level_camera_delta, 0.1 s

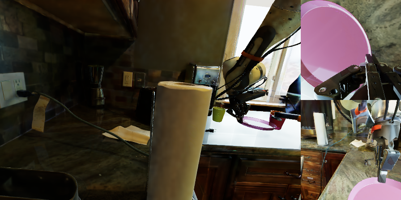R 515 249 751, 36 93 1, -92 36 -12, 3. Camera 309, 2 22 97, 100 -8 0

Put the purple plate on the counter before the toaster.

R501499499502500499498
